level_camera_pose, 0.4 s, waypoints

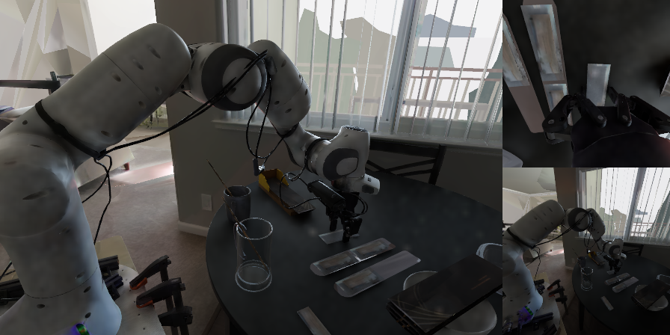R 282 552 762, 0 100 0, -36 0 93, 62. Camera 562, 0 39 92, 100 -1 0
R571638441500600500464500593062

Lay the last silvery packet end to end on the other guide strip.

R571638441500600499464500593062
